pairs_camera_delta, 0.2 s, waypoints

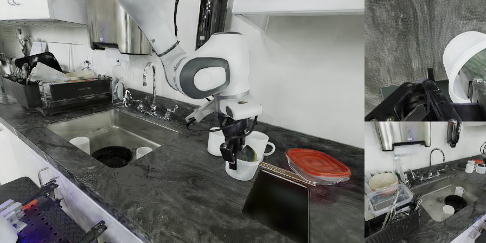R 158 118 533, 16 91 39, 56 -41 72, 36. Camera 360, 8 -93 -37

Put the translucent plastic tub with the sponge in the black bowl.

position x=+7 y=+5 z=+4 rotation rx=-0.1 ry=+0.2 rz=-0.8 grip=+1
